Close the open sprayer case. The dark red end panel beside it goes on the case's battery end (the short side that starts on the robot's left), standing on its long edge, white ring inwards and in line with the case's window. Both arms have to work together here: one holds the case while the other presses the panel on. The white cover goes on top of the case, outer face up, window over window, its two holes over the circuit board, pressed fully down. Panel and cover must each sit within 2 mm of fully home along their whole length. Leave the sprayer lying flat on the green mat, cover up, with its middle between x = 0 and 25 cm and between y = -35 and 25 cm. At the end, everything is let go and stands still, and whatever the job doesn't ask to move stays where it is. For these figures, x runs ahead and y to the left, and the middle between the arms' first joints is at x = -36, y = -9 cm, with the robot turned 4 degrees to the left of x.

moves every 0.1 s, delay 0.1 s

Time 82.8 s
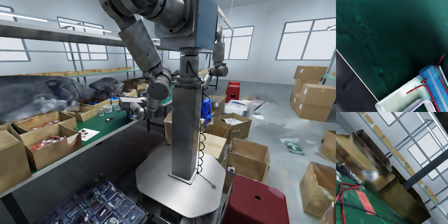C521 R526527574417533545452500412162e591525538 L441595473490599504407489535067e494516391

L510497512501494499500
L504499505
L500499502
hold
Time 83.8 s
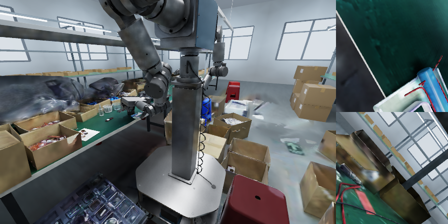C521 R526527574417533545452500412162e591525538 L444594476492600504404491525081e495514392

L495484498496501494500
L490479498495502488500
L484479496492502481495
L480485495488504475495
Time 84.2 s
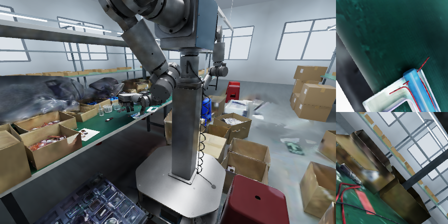C521 R526527574417533545452500412162e591525538 L442587476510600498405510528087e499515387

L472487494488500480495e424533460
L461486491487496485500e401519468
L455485492489490495500
L450486492489484503500
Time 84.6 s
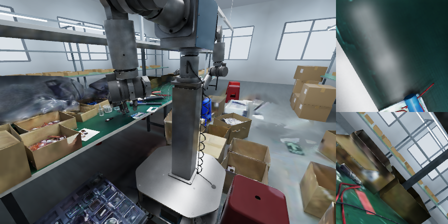C521 R526527574417533545452500412162e591525538 L429583473538591483411541519081e476523376

L454490493491478506500
L454490494492476510500
L463502493493480509500
L473508497495485507500
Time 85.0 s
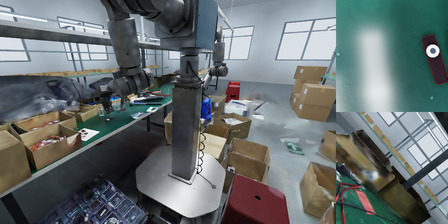C521 R526527574417533545452500412162e591525538 L410579470535592483407532485081e476518388

L483512496495493505500
L493511500498498502500
L497507499
hold
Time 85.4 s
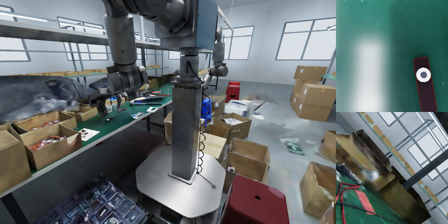C521 R526527574417533545452500412162e591525538 L404584468532593482407526473081e470516391

hold
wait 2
L501501500501498500500
L502502500501495500500
R497502496500499499500 L502506499500494501500
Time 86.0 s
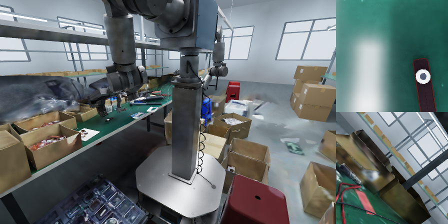C521 R526527574417533545452500412162e591525538 L403584468532593483408526471081e470515391

R493505492500497497500 L502509499499494500500
R485510483501494493494 L502509499499496500500
R479514475502492490494e497501489 L503509499
R473519467502488488489e497500488 L509506496500499500500
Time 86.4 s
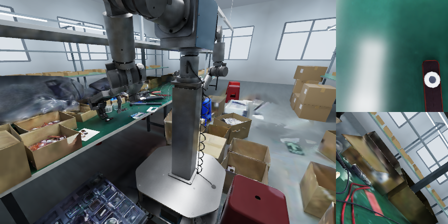C521 R521530568417539540458505409160e590525537 L405588468533593485410526464081e469514393

R469524462502486485492 L515501494500498500500
R466524459503485483491 L520500493500496500500
R466523458503484483492 L523501492500495500500
R467523459503484483490 L526501492500495499500
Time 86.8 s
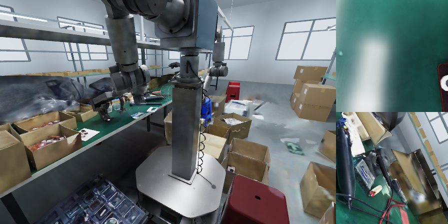C521 R507541551422558525481516403145e588525535 L410588465533594486412525460081e474515392

R467522460503484483492 L528501492500495499500
R466522460503484483490 L527501493500495500500
R466523460503483483492 L525501494500495500500
R466523459503483483490 L521500496500495500500
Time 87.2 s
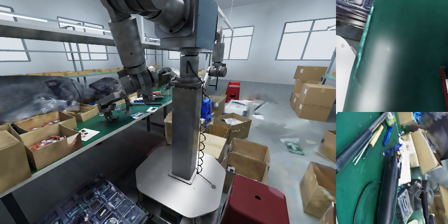C521 R492552533437577510511522403130e586526537 L422588461534594489415525453081e481517390

R466523460503484482492 L517499497500496500500
R466522460503484482490 L508495499500501499500e500503493
R466523459503484483492 L498491501500505499500e495506489
R466522459503484483490 L493492504499514499482
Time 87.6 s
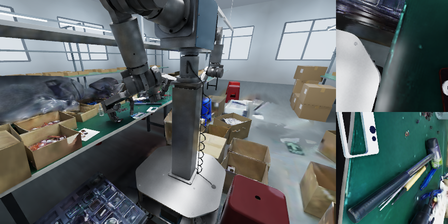C521 R477563515460592501541519411116e581526541 L428587460535593489417526451081e484517388

R465522460503484483492 L491494506499521499482
R465520460502485484490 L489498505499525498481
R464520460502486485492 L488499506498529497486
R470518465502488487491 L489500507498527497481
